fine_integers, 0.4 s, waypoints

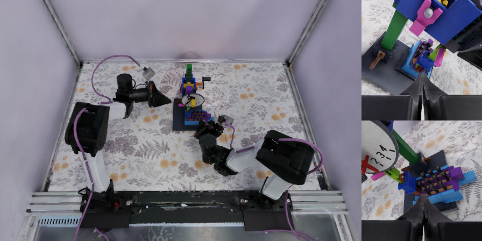R 301 -69 122, 99 -2 -11, -7 -84 -53, 0. L 396 72 145, 24 -96 -13, -82 -28 50, 0. Camera -192 20 958, 51 0 -86, -1 -100 0
30066,-6921,12182,-20145,6031,-18155,0,39610,7217,14542,16586,-6990,9483,0

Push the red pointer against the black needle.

28870,-6330,14761,-16895,9040,-16106,0,40153,7162,15651,19024,-3208,7329,0
